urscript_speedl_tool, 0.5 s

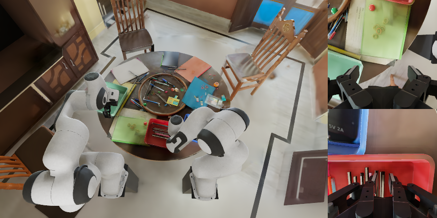R 77 1216 437, 0 100 0, -21 0 -98, 21. L -327 948 528, 2 100 -1, -1 -1 -100, 85. Camera 1257, 1 87 50, 100 -1 0

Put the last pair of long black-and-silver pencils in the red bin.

speedl(in_tool([-0.001, 0.000, -0.046, 0.00, 0.00, 0.00]), a=5) # right
rq_move(119) # right
speedl(in_tool([0.000, 0.000, 0.000, 0.00, 0.00, 0.00]), a=5) # left
rq_move(0) # left
